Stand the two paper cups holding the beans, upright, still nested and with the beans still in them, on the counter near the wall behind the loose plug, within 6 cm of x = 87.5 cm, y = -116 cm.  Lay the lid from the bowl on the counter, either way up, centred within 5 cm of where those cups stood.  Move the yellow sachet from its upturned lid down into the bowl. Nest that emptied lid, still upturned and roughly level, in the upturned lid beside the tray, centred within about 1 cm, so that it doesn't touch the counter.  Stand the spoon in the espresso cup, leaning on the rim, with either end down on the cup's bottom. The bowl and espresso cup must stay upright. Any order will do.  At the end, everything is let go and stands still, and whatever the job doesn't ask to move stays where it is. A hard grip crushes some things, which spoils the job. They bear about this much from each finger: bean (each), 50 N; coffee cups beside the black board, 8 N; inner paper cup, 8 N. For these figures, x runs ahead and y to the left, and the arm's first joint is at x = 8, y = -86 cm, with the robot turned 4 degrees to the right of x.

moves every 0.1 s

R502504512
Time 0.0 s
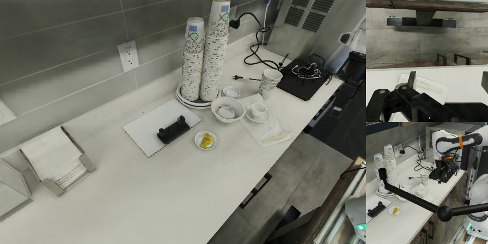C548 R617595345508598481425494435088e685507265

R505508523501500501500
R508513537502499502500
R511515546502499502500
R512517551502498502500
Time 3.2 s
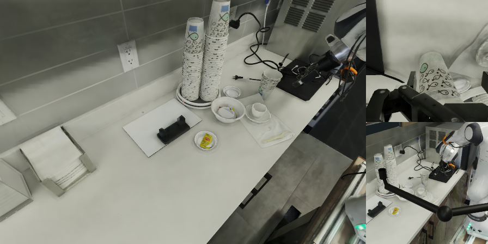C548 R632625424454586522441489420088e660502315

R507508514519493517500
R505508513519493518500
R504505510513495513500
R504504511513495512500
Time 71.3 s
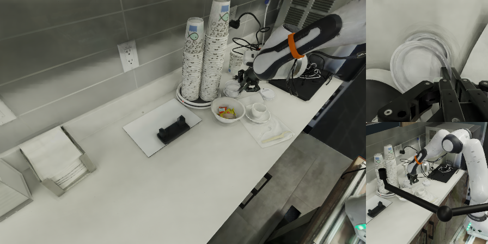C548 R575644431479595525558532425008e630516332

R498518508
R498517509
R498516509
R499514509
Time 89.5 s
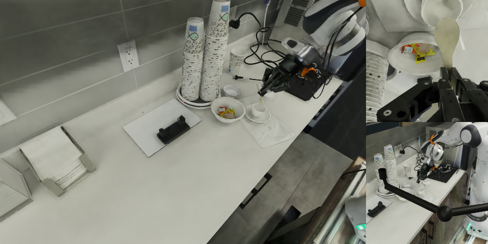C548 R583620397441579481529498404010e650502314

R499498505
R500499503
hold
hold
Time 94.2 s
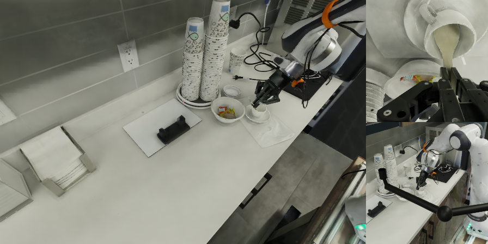C548 R582637398450585484530500405010e636507318

R500499500500500500530
R500499501500500500530
R499498503500501500520
R498497504501501501511
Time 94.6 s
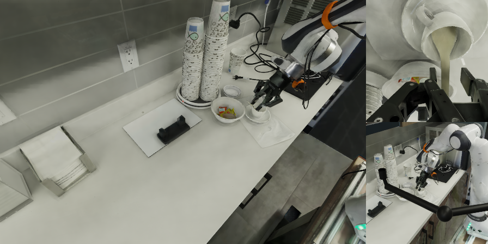C548 R583638397450585484530499405040e636507318

R498497504
R497497503
R497497502
R498498502
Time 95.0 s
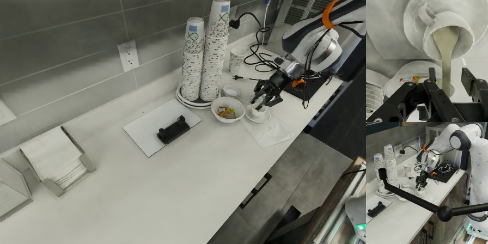C548 R582637397450585484530500405041e637506318

R498498501
R498499501
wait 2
R504491503
R510482504
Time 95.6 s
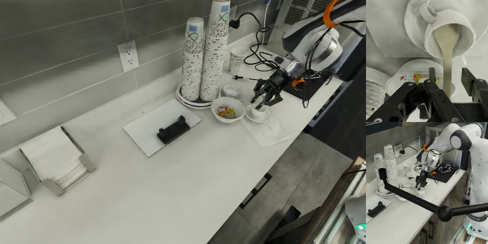C548 R582636398449585485529500404041e638506318

R515468505
R520456505
R520447503
R519443500
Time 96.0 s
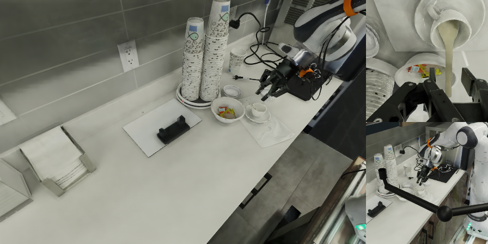C548 R587625401450586487529502404041e647503315

R514458496497499501500
R510475493497498501500
R508491492497498500500
R508501492497498498500
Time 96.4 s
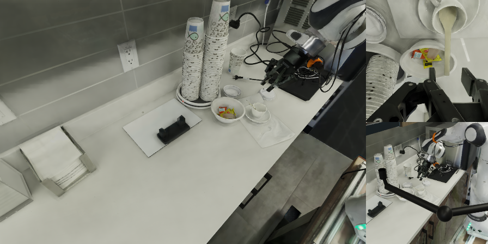C548 R588616402447584487528503404041e656501312

R508505492497498497500
R508505493497498497500
R506504495498499498500
R505502498
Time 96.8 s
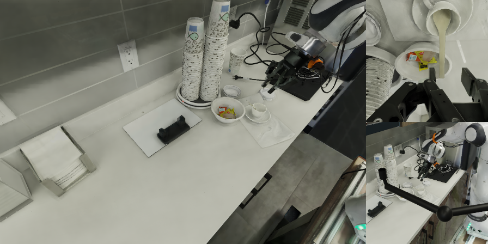C548 R589617400449585485530501405041e656501312

R504501500
R502500501
hold
hold
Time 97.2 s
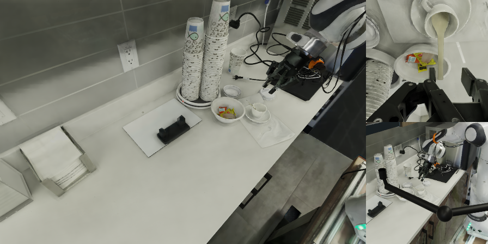C548 R590617400450585484530500404041e656501312

hold
hold
hold
hold
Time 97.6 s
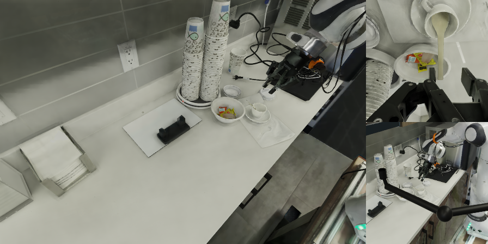C548 R590617400450585484530500404041e656501312

hold
hold
hold
hold
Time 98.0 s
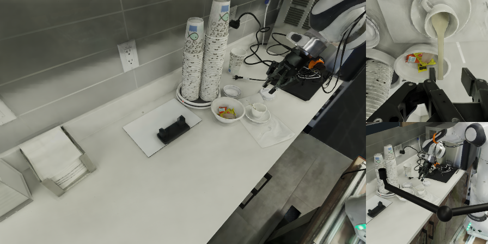C548 R590617400450585484530500404041e656501312

hold
hold
hold
hold
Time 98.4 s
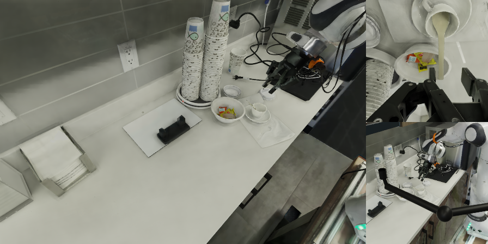C548 R590617400450585484530500404041e656501312

done
